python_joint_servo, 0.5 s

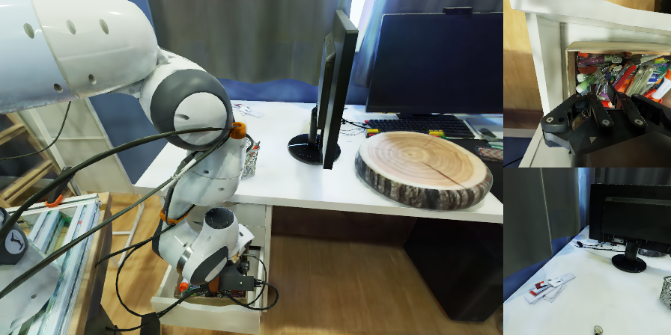R joints 13 87 0 -108 -23 202 -36, 375 160 -281, 5 16 -99, -95 30 0, 28. Camera 311 -322 500, 23 78 -58, 96 -29 0
arm.servo_j([0.236, 1.518, 0.000, -1.885, -0.397, 3.530, -0.634])
arm.gripper.move(0.028)

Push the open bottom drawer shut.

arm.servo_j([0.220, 1.372, -0.012, -2.057, -0.408, 3.553, -0.631])
